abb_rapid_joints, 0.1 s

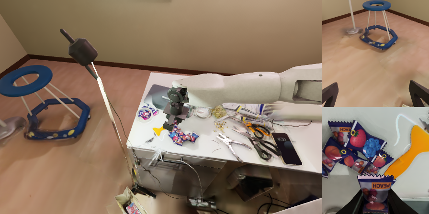R joints -49 -68 70 106 21 -13 76, 494 -346 74, 3 -5 -100, 90 43 0, 29. L joints -32 4 3 -127 4 26 1, 440 249 87, 93 0 -36, -1 -100 -2, 89. Torso joints -345. Base. Head -40 48. Camera 185 8 697, 51 -43 -74, -64 -76 0
T_ROB_R: MoveAbsJ [-48.5,-68.2,70.1,106.4,20.5,-13.0,76.3], vmax, fine, tool0;
T_ROB_R: g_MoveTo 28.8;
T_ROB_L: MoveAbsJ [-31.9,4.2,3.0,-126.9,3.6,26.4,0.9], vmax, fine, tool0;
T_ROB_L: g_MoveTo 89.3;
Set_torso [-345.0];
Set_base [0.0,0.0,0.0];
Set_head [-40.3,48.1];

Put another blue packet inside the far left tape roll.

T_ROB_R: MoveAbsJ [-49.6,-64.4,70.5,102.4,20.7,-14.6,78.0], vmax, fine, tool0;
T_ROB_R: g_MoveTo 23.0;
